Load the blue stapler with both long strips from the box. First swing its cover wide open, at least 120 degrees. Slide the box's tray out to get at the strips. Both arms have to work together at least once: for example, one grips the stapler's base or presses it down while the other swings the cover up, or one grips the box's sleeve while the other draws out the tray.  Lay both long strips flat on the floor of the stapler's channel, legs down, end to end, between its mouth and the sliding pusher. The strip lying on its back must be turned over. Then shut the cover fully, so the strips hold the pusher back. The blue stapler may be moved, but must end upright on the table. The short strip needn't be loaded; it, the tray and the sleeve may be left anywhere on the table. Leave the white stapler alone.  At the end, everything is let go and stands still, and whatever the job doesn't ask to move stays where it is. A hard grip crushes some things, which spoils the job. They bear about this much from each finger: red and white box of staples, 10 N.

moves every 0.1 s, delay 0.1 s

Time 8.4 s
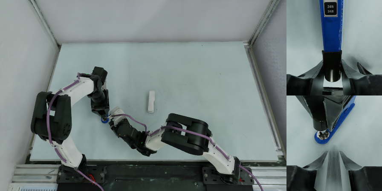C559 R456734352437527573576499566022 L444732361499599511599500513028

R489483500502500505500 L504498507502498500500
R490484500502500505500 L503498506
R490485500502500505500 L501498505
R494489499501500503500 L501498504
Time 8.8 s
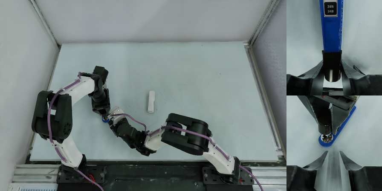C559 R454732352436525573575500566022 L445732362498599511599500516028

R497493499 L500499503
R500497500 L500499503
R501497501 L500499503
R501497501 L500499503
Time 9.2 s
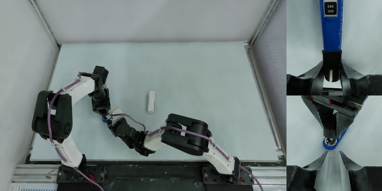C559 R453730352436523573575501566022 L445732362498599511599500516028

R501498501 L500499503
R501498501 L500499503
R501498501 L500499502
R500498500 L500499502
R500498500
R500497500
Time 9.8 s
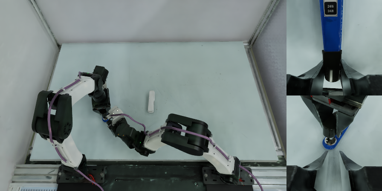C559 R453730352436524573575501566022 L445732362498599512599500516028

R500497500
R500497501
R500496501
R500497501
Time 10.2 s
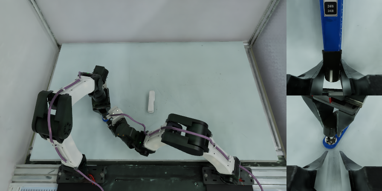C559 R453730352436524573575500566022 L445732363498599512599500516028

R500498500
hold
hold
hold
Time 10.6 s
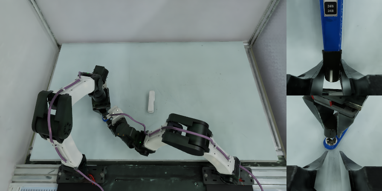C559 R453729352436523573575501566022 L445732363498599512599500516028

R493502503
R486504506
R481508511
R482518515
R489535516499500495500
R494545514498499492500
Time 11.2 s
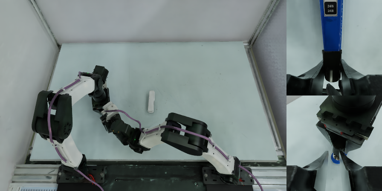C559 R446723354435517574575505566022 L445732363498599512599500515028

R499543511498499492500
R501538510498499493500 L501500494
R503534509498499493500 L502500490496499498500
R505531508498499493500 L502500489495499498500
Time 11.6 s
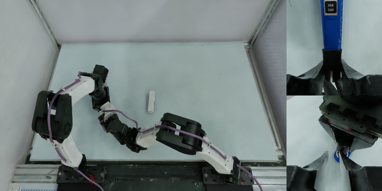C559 R443727355434518573575504566022 L444732366497599517599501515028

R506530509499500493500 L502500489495499499500
R507527509499500494500 L501500491496499499500
R506525508499501495500 L500501492496499500500
R505523508499500496500 L500501493497499500500
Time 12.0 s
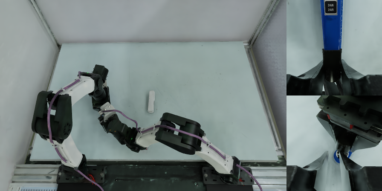C559 R443729356435520573575503566022 L445731365498599516599500515028

R504519506500500497500 L499501495
R504514506 L499501495
R505509507 L499501495
R504505507 L499501496
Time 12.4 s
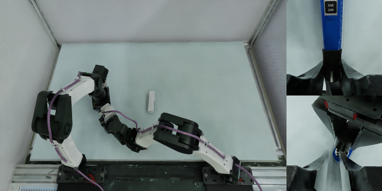C559 R444734356434523572574502567022 L445731364499599515599499516028

R502499505 L499501497
R502498504 L499501497
R502498504 L499501497
R505499503501502500507 L499501497
R508498501501501500507 L499501497
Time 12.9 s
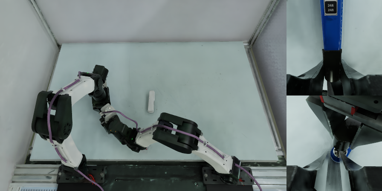C559 R444735357434524572574501567022 L445731364498599515599499516028

R510499503501502500506 L499501497
R513499506 L498501496
R511499508 L498501496
R509499509 L498501497
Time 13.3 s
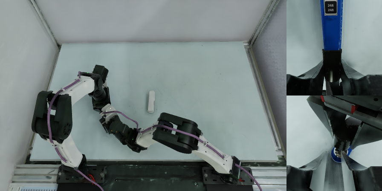C559 R444735356434522571574502568028 L445731364499599514599499517028

R507499509 L498501497
R505499508
L500501505
L500501505
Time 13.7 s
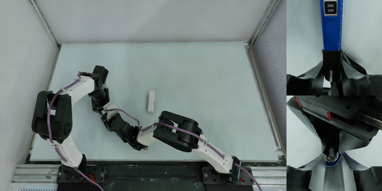C559 R446735359435522572575501567029 L445731362498599512599500517028

L500501504
L500501504
L500501504
L500501504
L500501504
